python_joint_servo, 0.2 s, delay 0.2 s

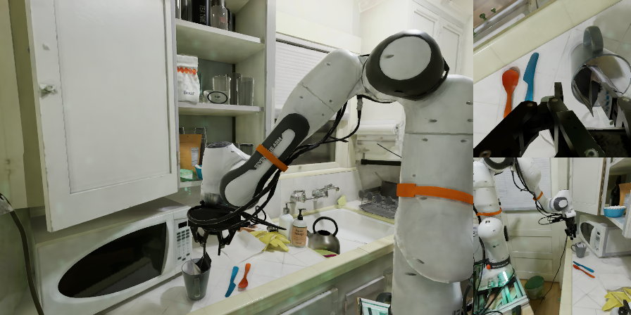R joints -10 -2 8 -140 -15 147 77, 520 -40 181, 16 -15 -98, 91 39 9, 42. Camera 179 560 541, 39 -91 -10, -92 -39 0
arm.servo_j([-0.173, -0.037, 0.133, -2.440, -0.257, 2.574, 1.337])
arm.gripper.move(0.042)

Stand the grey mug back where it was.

arm.servo_j([-0.125, 0.044, 0.214, -2.445, -0.757, 2.597, 1.786])
arm.gripper.move(0.043)
